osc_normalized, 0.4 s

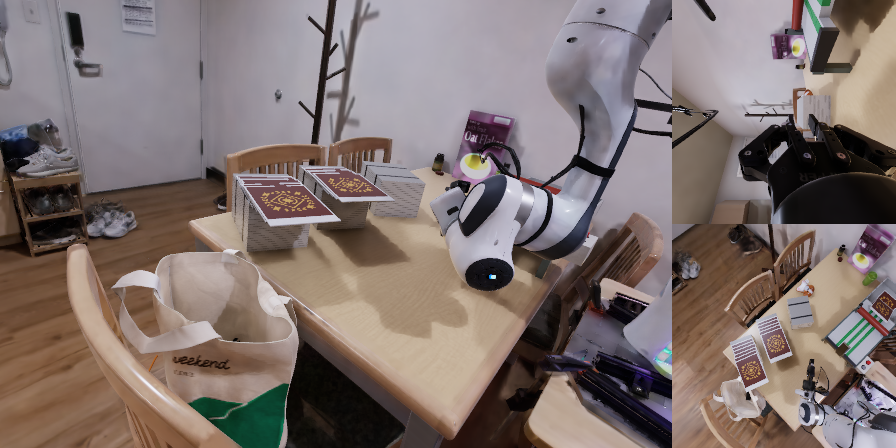R 478 27 177, 62 -79 1, 1 -1 -100, 31. Camera 152 821 439, 58 -70 -42, -71 -68 15

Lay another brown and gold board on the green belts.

[0.198, 0.297, -0.046, 0.007, -0.006, 0.320, 0.31]
